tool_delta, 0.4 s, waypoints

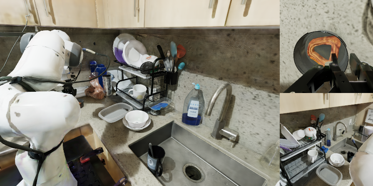R -532 507 957, 15 98 -9, -92 17 35, 29. Camera 562, 1 41 91, 100 -2 0

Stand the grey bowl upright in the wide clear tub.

R496509514498497501500
